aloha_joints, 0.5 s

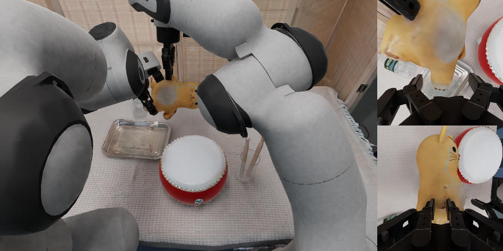R joints 47 38 -32 -66 27 82 69, 566 87 300, -32 4 -95, -94 11 32, 19. L joints 15 -16 -25 -148 -26 149 30, 482 157 239, 27 -17 -95, -88 -45 -17, 80. Camera -113 24 804, 65 0 -76, -2 -100 -2
[0.266, -0.272, -0.441, -2.587, -0.461, 2.599, 0.522, 0.94, 0.829, 0.658, -0.564, -1.149, 0.477, 1.430, 1.208, 0.23]

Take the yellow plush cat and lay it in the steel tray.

[0.272, -0.213, -0.460, -2.570, -0.438, 2.646, 0.503, 0.94, 0.830, 0.658, -0.565, -1.149, 0.477, 1.430, 1.208, 0.00]
